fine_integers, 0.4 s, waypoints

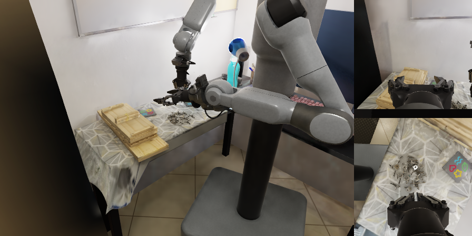R 437 -46 73, 1 3 -100, 100 4 1, 10. L 410 200 211, 94 -18 -29, -17 -98 3, 89. Camera -87 1044 682, 39 -77 -51, -89 -45 0
43745,-4641,7336,-21717,-22520,-469,989,40950,19996,21079,24155,-1857,17920,8940

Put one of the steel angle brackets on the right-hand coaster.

43925,-4172,6138,-21337,-23127,-64,906,40950,19996,21079,24155,-1857,17920,8940
